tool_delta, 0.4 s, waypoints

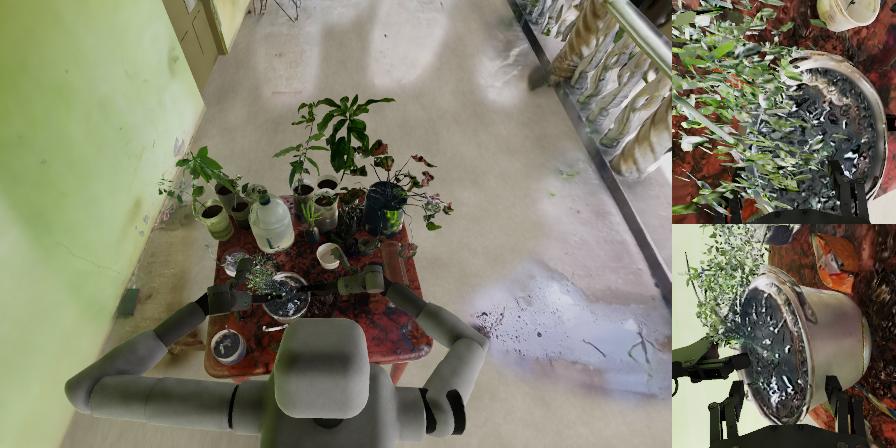R -102 1094 466, -88 48 3, 48 86 17, 72. L -225 1104 445, 40 84 36, 90 -43 1, 72. Camera 1263, 0 82 57, 100 0 0

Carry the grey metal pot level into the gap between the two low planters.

R495475503506498499500 L503522497493501502500
